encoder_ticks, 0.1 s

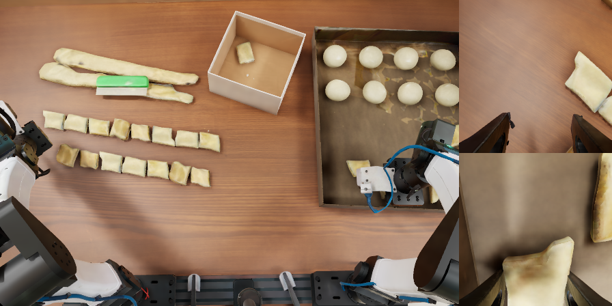R joints -24 91 44 -42 0 -112, 215 -346 22, 0 0 -100, 100 -4 0, 43. L joints 36 96 51 -7 0 0, 336 490 81, 50 36 -79, 58 -81 0, 44. Camera 38 27 919, 29 0 -96, -2 -100 -1
1775,3079,2544,1566,2048,771,43,2454,3140,2631,1973,2044,2053,44

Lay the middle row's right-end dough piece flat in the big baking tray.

1776,3064,2547,1555,2051,772,49,2454,3140,2631,1973,2044,2053,45
